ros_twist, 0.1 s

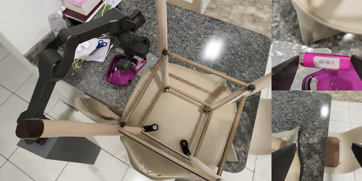R 348 -391 277, 76 2 -65, 2 -100 0, 86. L 433 130 68, -3 -45 -89, -98 21 -7, 77. Camera 21 -10 648, 43 17 -89, 36 -93 0

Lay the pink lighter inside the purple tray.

right_twist: {linear: {x: 0.000, y: 0.000, z: 0.000}, angular: {x: 0.00, y: 0.00, z: 0.00}}
right_gripper: {position: 0.086}
left_twist: {linear: {x: -0.012, y: 0.044, z: 0.001}, angular: {x: 0.00, y: 0.01, z: 0.39}}
left_gripper: {position: 0.070}
